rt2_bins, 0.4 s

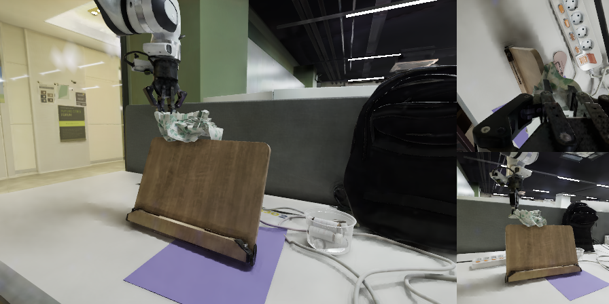R 627 172 315, -2 1 -100, 91 -42 -2, 22. Camera 85 -328 298, 88 45 -12, 46 -89 2

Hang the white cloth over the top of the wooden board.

0 128 128 128 128 128 128 255
